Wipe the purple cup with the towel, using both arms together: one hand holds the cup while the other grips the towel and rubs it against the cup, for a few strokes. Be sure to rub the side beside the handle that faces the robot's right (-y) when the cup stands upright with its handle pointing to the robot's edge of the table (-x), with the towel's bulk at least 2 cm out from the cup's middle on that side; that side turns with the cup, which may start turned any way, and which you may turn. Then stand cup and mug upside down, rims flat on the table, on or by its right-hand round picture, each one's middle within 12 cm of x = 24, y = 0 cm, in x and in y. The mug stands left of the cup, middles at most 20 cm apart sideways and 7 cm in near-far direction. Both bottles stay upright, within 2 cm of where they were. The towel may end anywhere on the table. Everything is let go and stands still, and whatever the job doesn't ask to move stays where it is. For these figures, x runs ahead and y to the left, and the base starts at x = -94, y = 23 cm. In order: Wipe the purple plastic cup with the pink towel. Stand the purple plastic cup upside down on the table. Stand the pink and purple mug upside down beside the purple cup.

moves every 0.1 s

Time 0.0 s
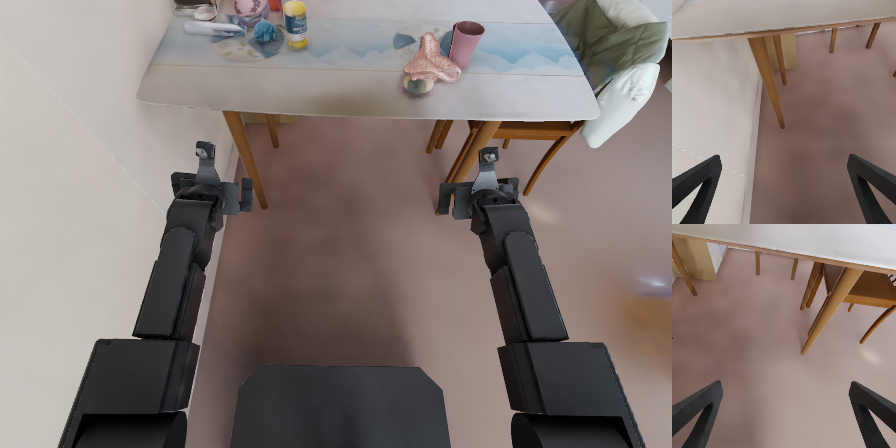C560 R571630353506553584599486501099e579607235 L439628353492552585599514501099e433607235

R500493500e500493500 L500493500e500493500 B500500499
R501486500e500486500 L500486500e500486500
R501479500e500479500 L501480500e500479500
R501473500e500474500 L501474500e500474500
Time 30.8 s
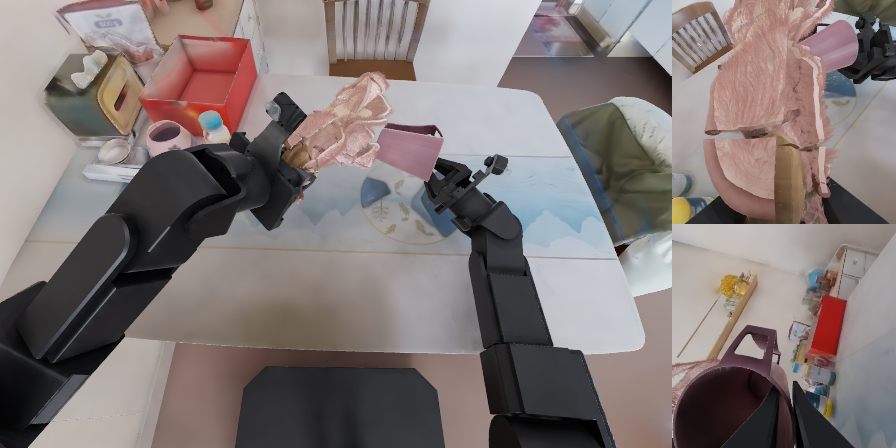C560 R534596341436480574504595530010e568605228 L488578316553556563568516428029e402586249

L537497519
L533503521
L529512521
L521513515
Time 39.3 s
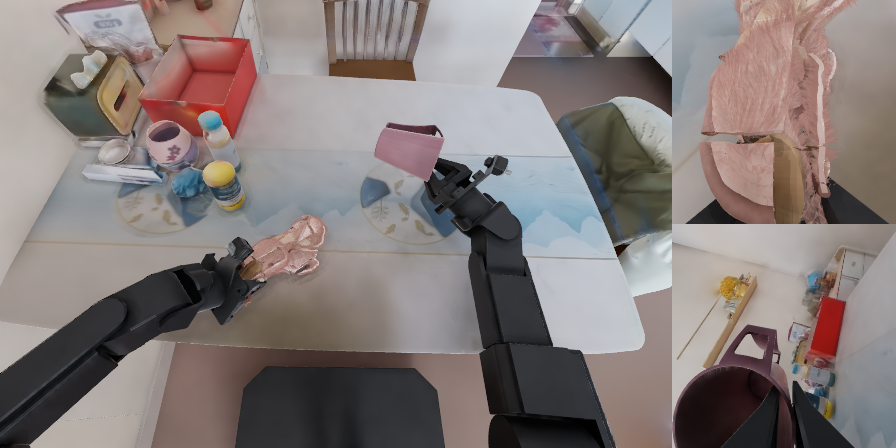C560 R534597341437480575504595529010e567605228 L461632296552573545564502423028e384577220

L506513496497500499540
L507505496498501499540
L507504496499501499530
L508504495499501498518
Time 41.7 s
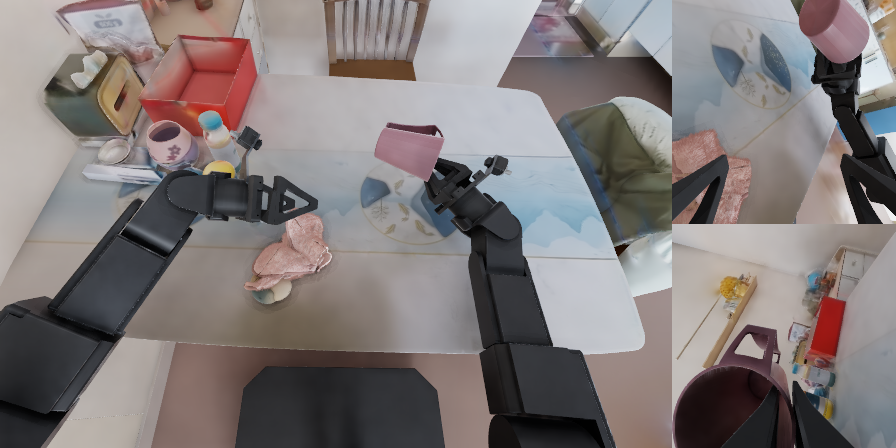C560 R534597341437480575504595529010e567605228 L485600318588544520548426453088e401588242

L516490528489495486500
L514490530489494487500
L514489529489494486500
L515488529489495485500
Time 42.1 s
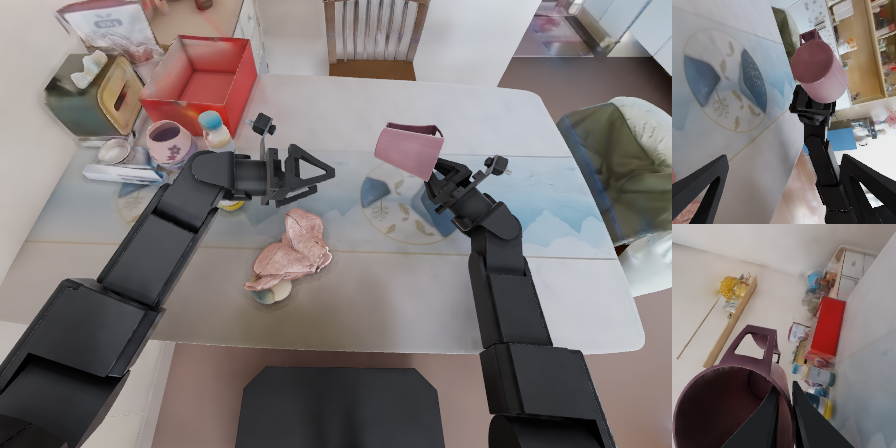C560 R534597341437480575504595529010e567605228 L493596327594528519533411470088e411592249

L515490529488495486500
L515490530488495486500
L507492520494496492500
L505494517495496493500
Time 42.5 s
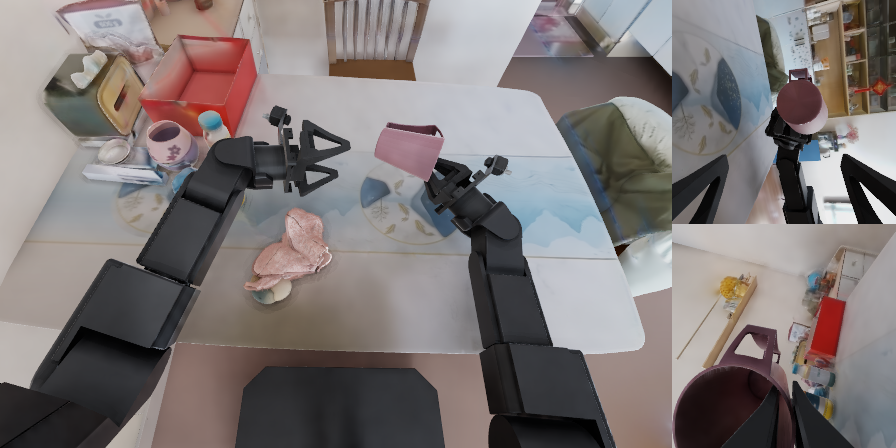C560 R534597341437480575504595529010e567605228 L500593335597516520519403484088e421594255

L505493517493496491500
L508492520493496491500
L505492514497498495500
L501494512497498496500
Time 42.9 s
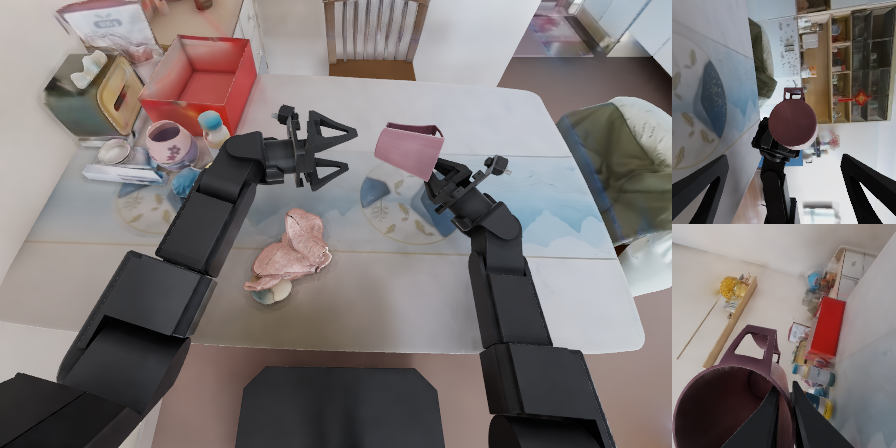C560 R534597341437480575504595529010e567605228 L504592339597509521510401492088e426595257

L499495512496497495500e512501503
L502494512496497495500e514502503
L503493511497498495500
L500494510498498496500
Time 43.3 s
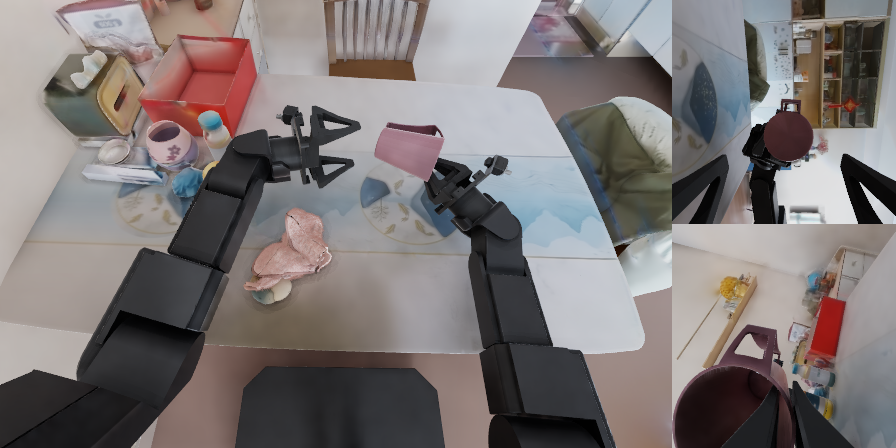C560 R534597341437480575504595529010e567605228 L506591342597504522505400497088e430596258

L499494511498497496500
L501494510497497496500
L500494508498498497500
L497494506
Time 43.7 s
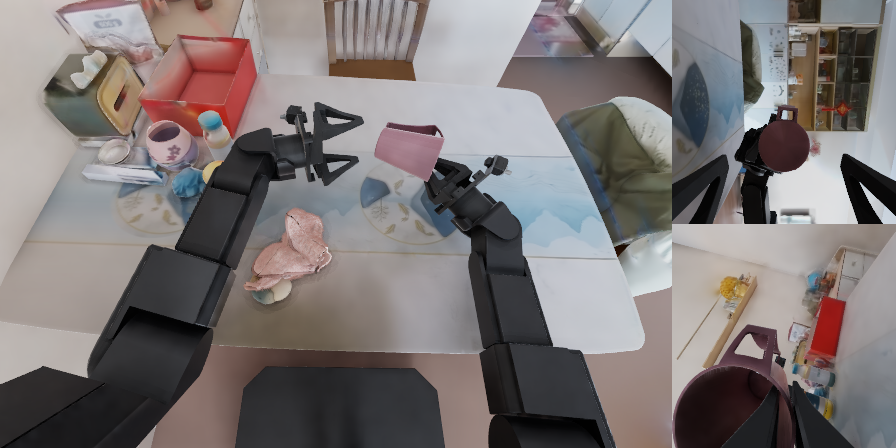C560 R534597341437480575504595529010e567605228 L507590343597501523501400501088e432596259

L495495505
L495496505
L496496504
L497497503
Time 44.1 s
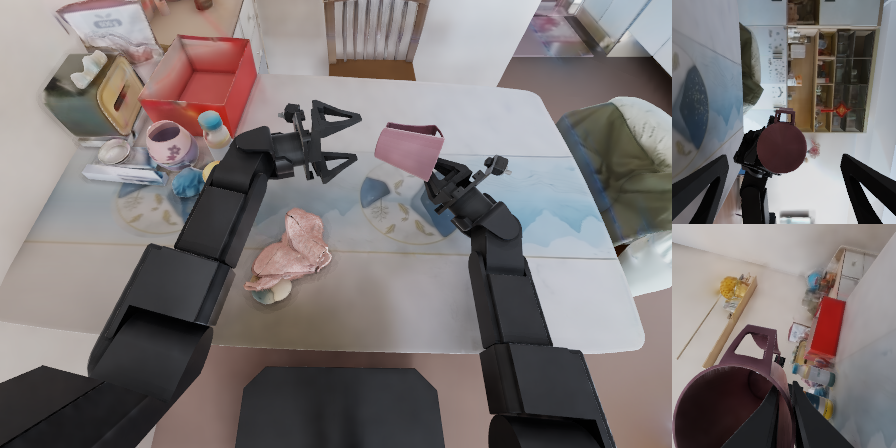C560 R534597341437480575504595529010e567605228 L507590344597501524501400501088e433596260

L498498502
L499498501
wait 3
R500499500500500500504 L514501498
L529502496
L529503494
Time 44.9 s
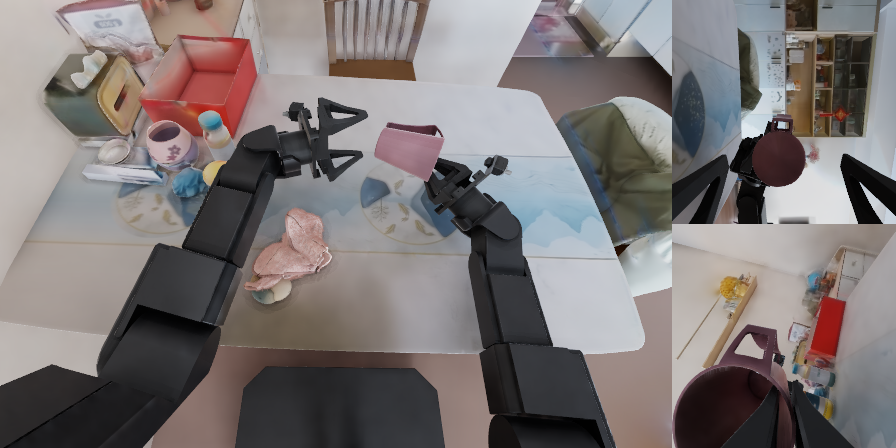C560 R534597341437480575504595529010e567605228 L511589345597499526499400500088e435596260

L532504489
L532506489
L527504488
L523503487499503500500
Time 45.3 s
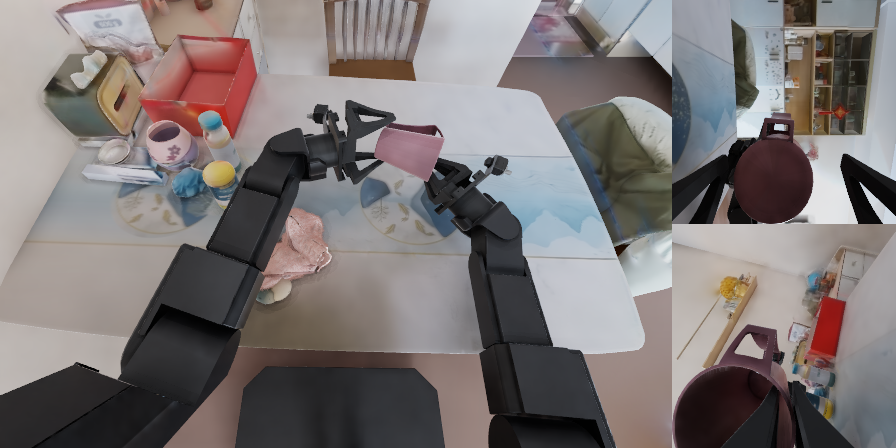C560 R534597341437480575504595529010e567605228 L521589343597499526499400500088e441597260

L515506490
L513505491
L512504490
L508504492
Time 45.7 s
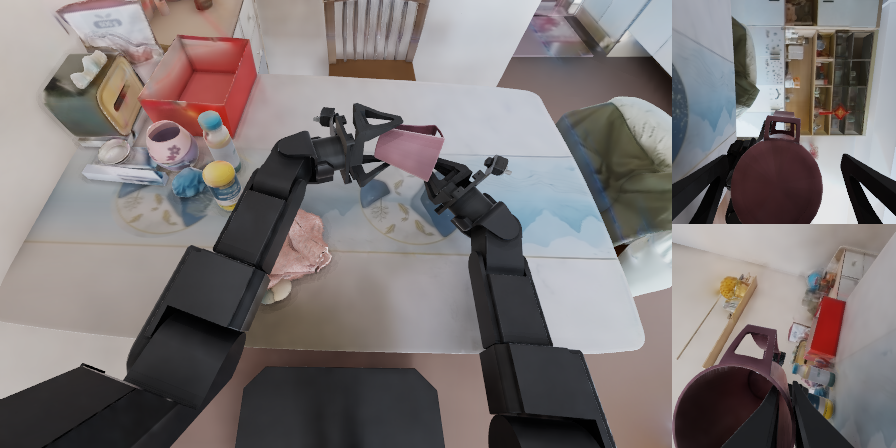C560 R534597341437480575504595529010e567605228 L523589342597499526499400501088e443597260

L506504493e494499500
L506503493500501501494e494498500
L503504493501502501494
L497504497501501502488
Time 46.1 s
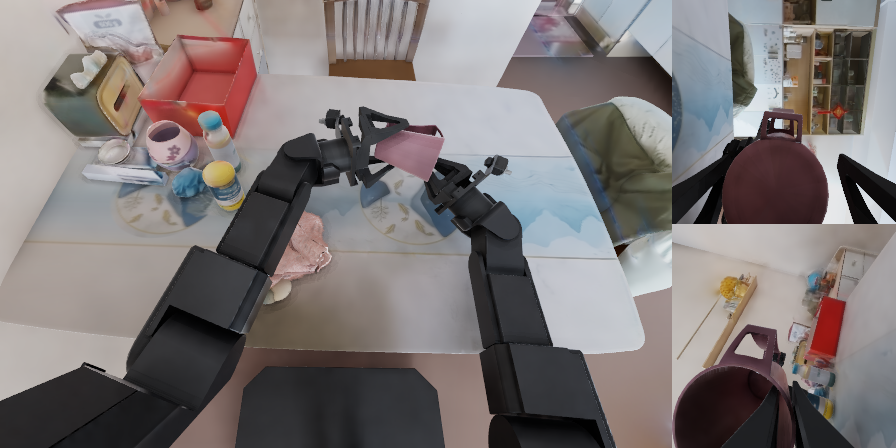C560 R534597341437480575504595529010e567605228 L525589341597498525498400501081e443597260

L497505497500501502488
L499503498500500502488
L501501498500500501488
L501500497501501500488
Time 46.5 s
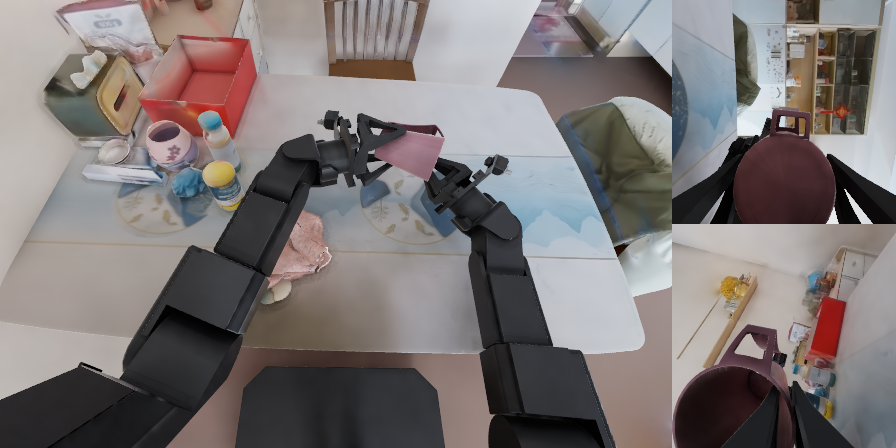C560 R534596341436479574504595530010e567605228 L525590341597500525499400501062e442597260

L500500498500501500488
L500500499500500500488
L500500499500500500494
L500500499500500500494
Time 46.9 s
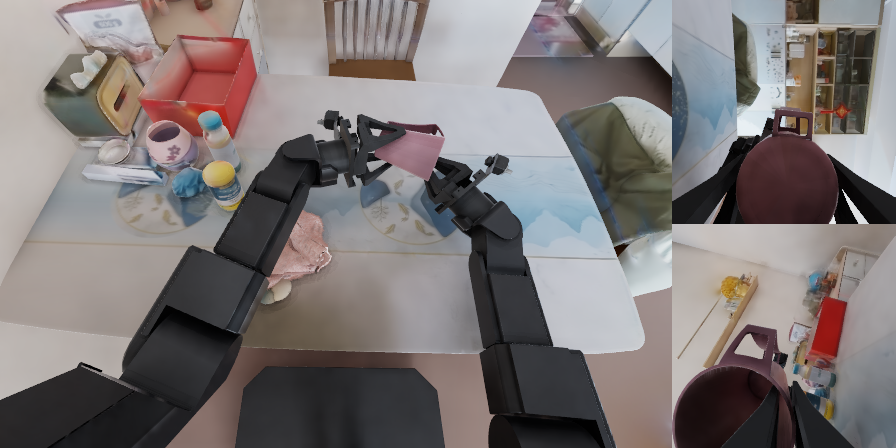C560 R534596341436479574504595530010e567605228 L525590341597500525499400501061e442597260

R501501500499500500521 L500500499500500500494
R501501500499500500521 L500500499500500500504
R500499500500500499514
L500497501
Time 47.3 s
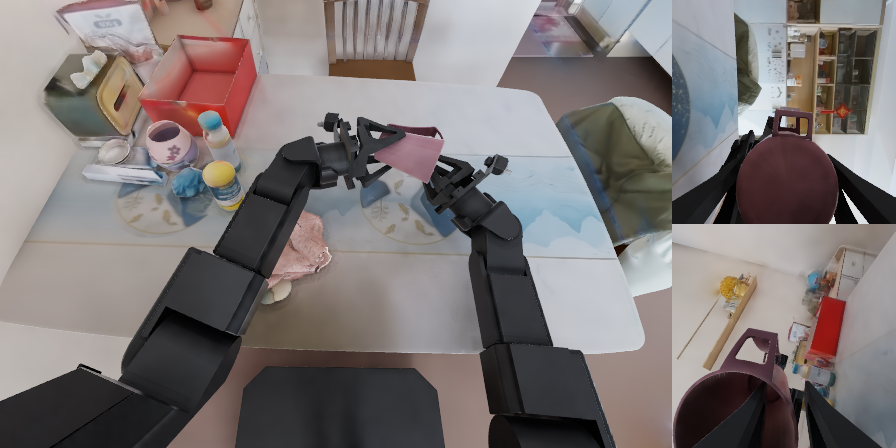C560 R534596341436480574504596529029e568605228 L525591340597500525500400501061e441597260

L500497501
L500497501
L500497501
R514499495 L498498502
R528499490 L495498503
R541500487 L493500503
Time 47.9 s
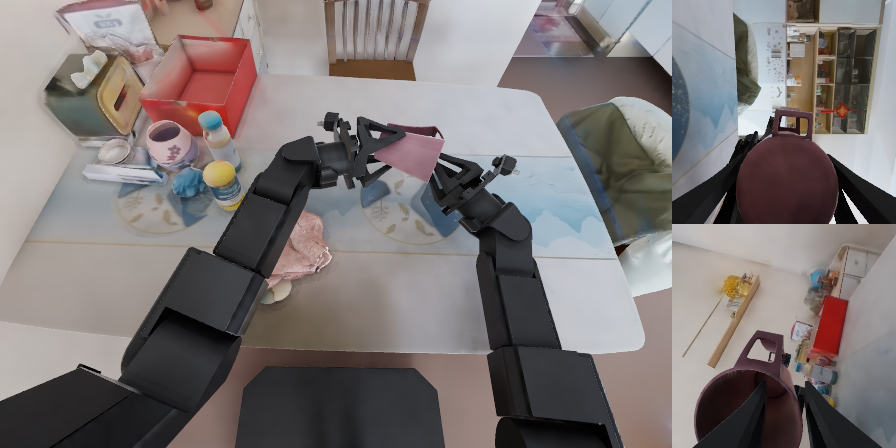C560 R537595339435479573503595530029e569605227 L525591340597500525500400501061e441597260

R543500488497497499517 L493500504500500501500
R539496491495493499517 L494500504501500502500
R538492495495494498510 L494499505502500502500
R539489497495493498520 L500500505505502506500
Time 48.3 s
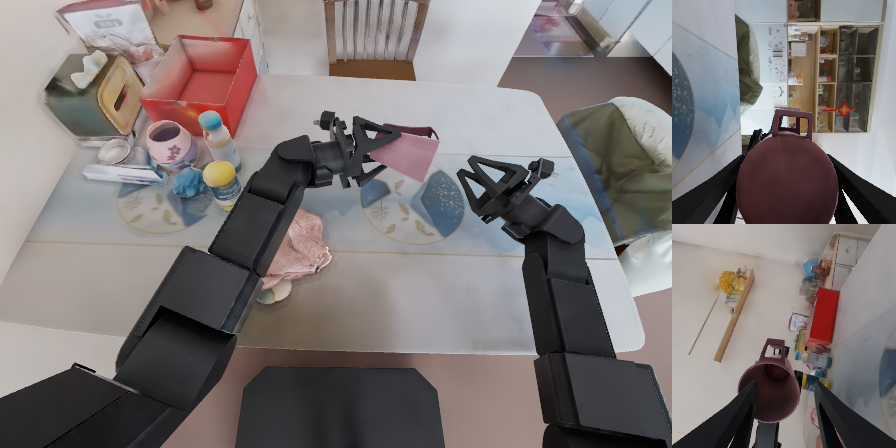C560 R554595334428485568500598522049e583601224 L523591341597502524503400498061e440597261

R537487497494490498519 L506503504507503510500
R535486500495492498511 L510502502507504510500
R537487501494492498521 L510504501507504510500
R536490499492491499520 L510507501507504511500
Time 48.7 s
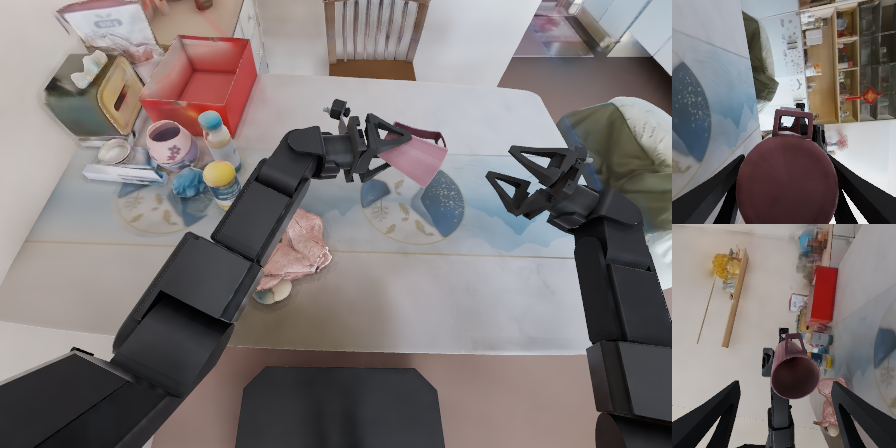C560 R566590332418492557499599512076e596594227 L527592341597513519516402486061e439594265

R537493501493493498511 L508506502506504510500
R539491501494492498520 L509505502507504510500
R539492500492491499519 L509506503508504511500
R538493502492493499511 L509505502506503510500
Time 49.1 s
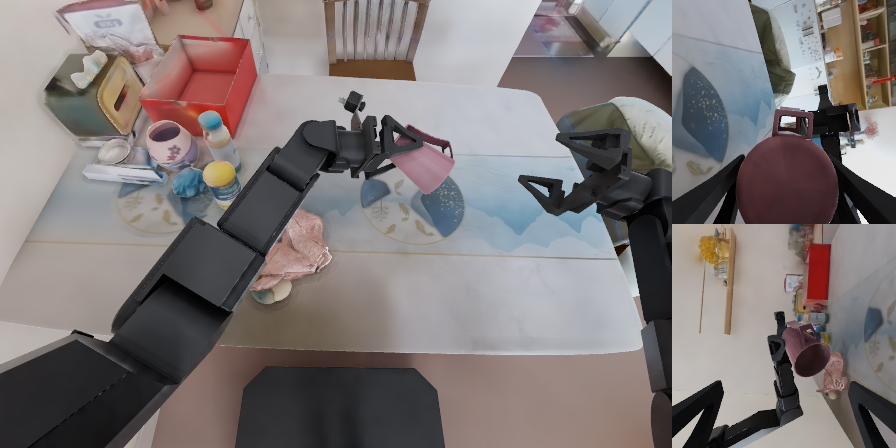C560 R580586330411499545500600503099e607587231 L531594340596525516528407475061e439591270

R523497503496498499500 L510506503508504512500
R508502503 L512506502510505514500
R499504501 L514505502511505515500
R499504501 L514505502511505515500
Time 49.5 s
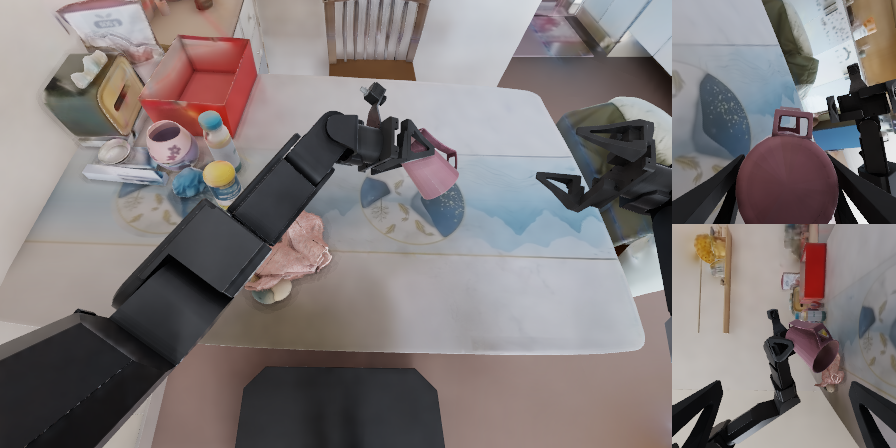C560 R584585331410501544502600501099e611584232 L536597340590541515543420459061e440587276

R499504501 L516505500510506514500
R499504500 L517505501510506514500
R499503500 L517505502510506515500
L520503500510506514500
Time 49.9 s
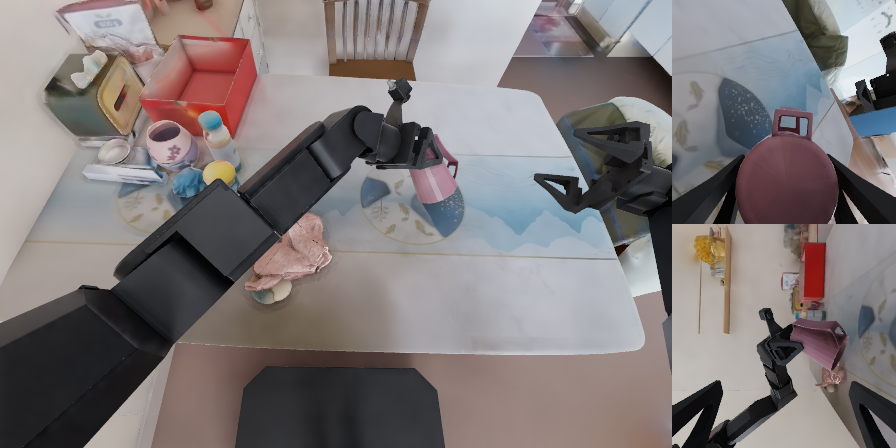C560 R584586331410501544501600500099e610584232 L540600341580557516555439444061e442581283

L522501499511506513500
L522503498511506514500
L521504498510506515500
L521503499510506514500
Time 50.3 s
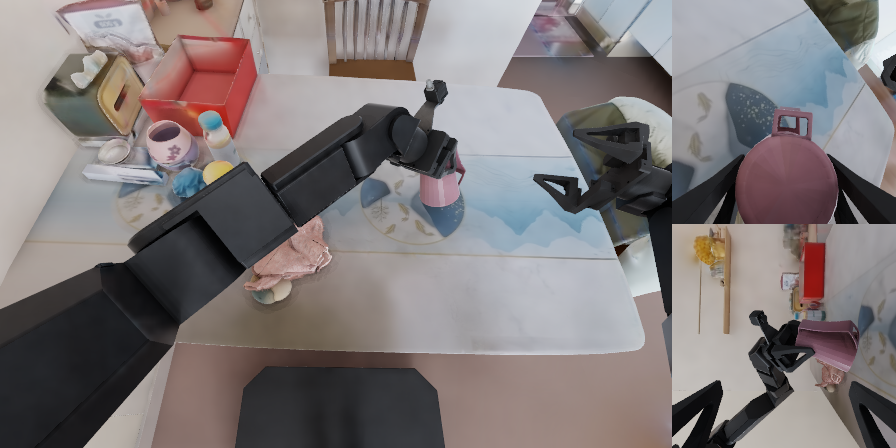C560 R584586331410501544501600500099e610584232 L546603340569570521561461431061e447576289

L521503500511506514500
L520504500511506514500
L520506499511506514500
L519507500511506515500e525478515
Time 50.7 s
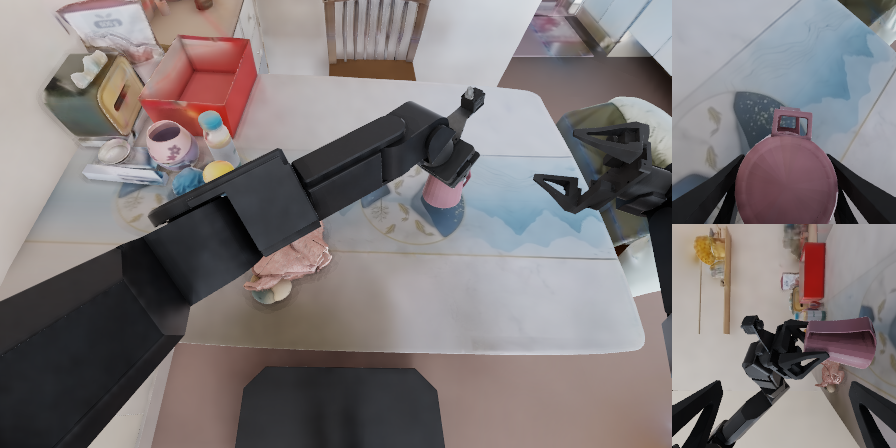C560 R584586331410501544501600500099e610584232 L552606340555578528560486421061e454570294

L517518500508505512500e523484510
Re504496500 L512524502506503509500
Re504496500 L507527501503501506500
L504524500501500504500
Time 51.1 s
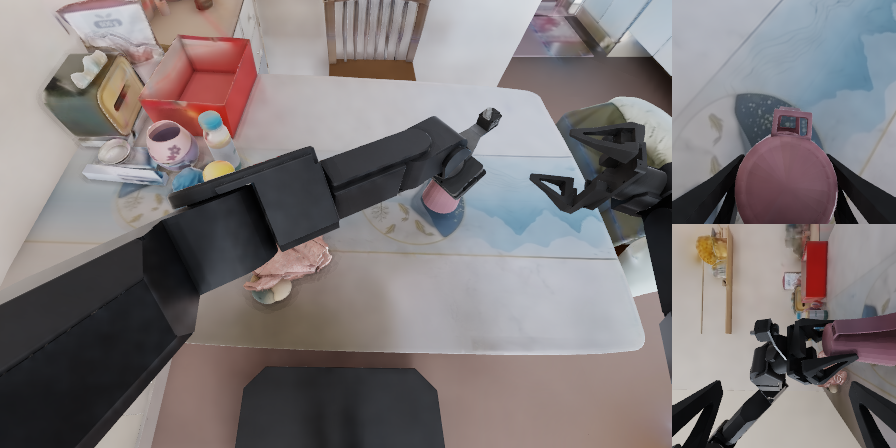C560 R582586331410499544499600500099e610584233 L555613341548582533557499418061e460567296

R504498500 L503521498
R503498500 L504517497
R503498500 L504514498
L504508498
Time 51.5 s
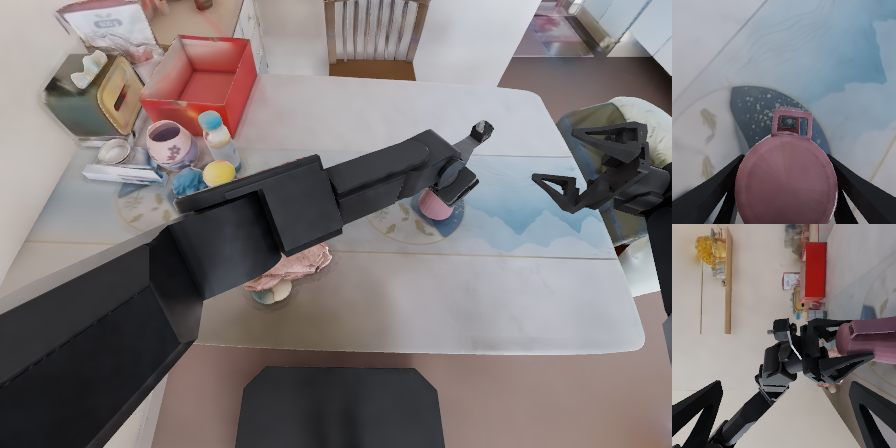C560 R583586331410500544500600500099e611583232 L555619341547582532558499418061e462568295

L505507498
L505507497
L504509497e506497501
L505510497e506496501
